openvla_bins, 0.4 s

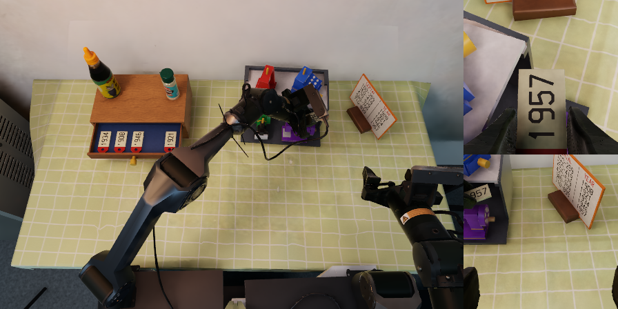R 331 42 653, 6 -51 86, 100 6 -3, 83. L 214 -102 860, 68 9 73, 28 89 -37, 29. Camera 861, -1 -40 -91

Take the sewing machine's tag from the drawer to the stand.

128 128 128 128 128 128 211 127 129 129 127 126 129 0
